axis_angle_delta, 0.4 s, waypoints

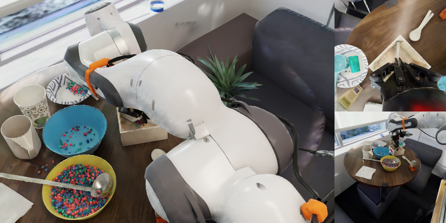R 681 -163 40, -29 -10 -95, -29 96 -1, 9. Camera 130 184 787, 53 -41 -74, -63 -78 -2

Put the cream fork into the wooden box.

position: 0.5 0.2 -0.6; rotation: 0.61 -0.70 -0.38 1.2; gripper: 2.8
